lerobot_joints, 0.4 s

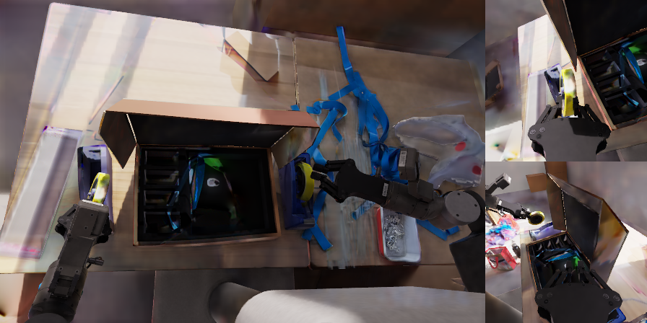R joints -26 34 -2 -114 18 4 54, 292 -86 294, 34 90 -27, 93 -37 -4, 11. L joints 69 18 -20 -125 -5 3 -9, 225 346 204, 81 -2 -59, -23 -93 -28, 19. Camera 121 195 856, 31 -21 -93, -1 -98 22
{"right_j1.pos": -25.5, "right_j2.pos": 34.5, "right_j3.pos": -1.7, "right_j4.pos": -113.6, "right_j5.pos": 18.0, "right_j6.pos": 4.4, "right_j7.pos": 54.1, "right_grip.pos": 16, "left_j1.pos": 69.3, "left_j2.pos": 17.9, "left_j3.pos": -20.1, "left_j4.pos": -124.7, "left_j5.pos": -5.1, "left_j6.pos": 2.6, "left_j7.pos": -8.7, "left_grip.pos": 26}

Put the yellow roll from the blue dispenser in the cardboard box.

{"right_j1.pos": -46.4, "right_j2.pos": 26.5, "right_j3.pos": 4.3, "right_j4.pos": -126.6, "right_j5.pos": 11.2, "right_j6.pos": 14.4, "right_j7.pos": 33.1, "right_grip.pos": 59, "left_j1.pos": 62.8, "left_j2.pos": 23.6, "left_j3.pos": -5.9, "left_j4.pos": -117.8, "left_j5.pos": 26.5, "left_j6.pos": -8.9, "left_j7.pos": -2.6, "left_grip.pos": 0}
